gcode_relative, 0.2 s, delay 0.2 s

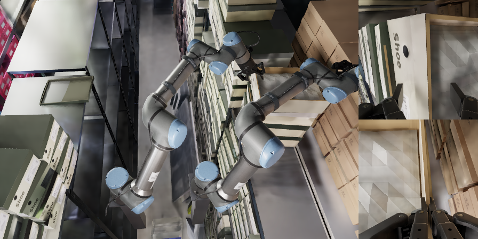R 290 -854 458, 49 -7 -87, -14 -99 0, 3. L 394 -528 447, -9 -56 -82, -12 -81 57, 61. Camera -521 -47 1449, 57 -4 -82, -8 -100 0

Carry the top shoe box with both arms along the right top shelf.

T1 G91 G1 X0.0 Y0.0 Z0.0 A0.0 B0.0 C0.0 S0.4
T2 G91 G1 X0.0 Y0.0 Z0.0 A-0.1 B0.3 C0.0 S19.4
